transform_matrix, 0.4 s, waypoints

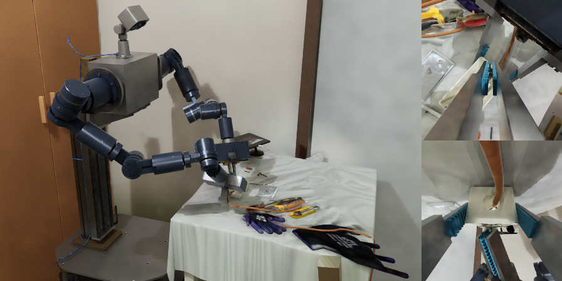R 502 -43 33, 7 76 -65, -100 10 0, 61. L 502 -45 71, 29 -41 -86, -81 -59 1, 5. Camera 994 -1677 871, -32 88 -34, 94 34 0
right matrix: -0.062 -0.995 0.074 0.502 -0.644 0.097 0.759 -0.043 -0.763 -0.001 -0.647 0.033; gripper: 0.061
left matrix: 0.511 -0.808 0.293 0.502 -0.696 -0.589 -0.410 -0.045 0.504 0.005 -0.864 0.071; gripper: 0.005

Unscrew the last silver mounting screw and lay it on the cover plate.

right matrix: -0.065 -0.996 0.066 0.498 -0.643 0.092 0.761 -0.043 -0.763 0.007 -0.646 0.031; gripper: 0.053
left matrix: 0.688 -0.607 0.398 0.501 -0.524 -0.795 -0.307 -0.045 0.503 0.002 -0.864 0.072; gripper: 0.000
